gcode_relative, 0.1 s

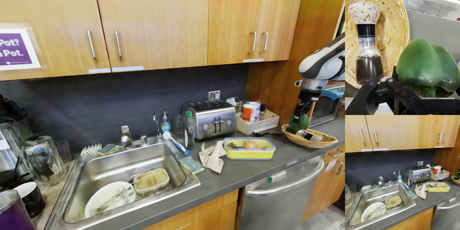R 404 -239 162, 6 10 -99, -21 97 8, 71. Camera -17 600 485, 89 -30 -34, -34 -94 -6

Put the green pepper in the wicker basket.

G91 G1 X-3.3 Y-6.4 Z0.0 A0.1 B0.4 C0.5 S31.1
